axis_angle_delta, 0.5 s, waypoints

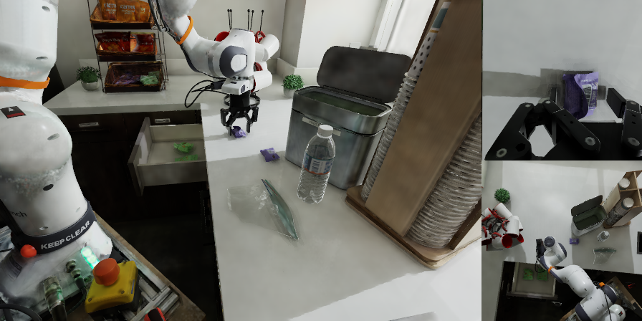R 602 -13 9, 0 1 -100, 86 -52 0, 72. Camera -58 -498 411, 68 49 -54, 60 -80 2

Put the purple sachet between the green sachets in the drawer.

position: -0.3 -0.1 0.3; rotation: -0.73 -0.18 -0.65 0.5; gripper: 1.8
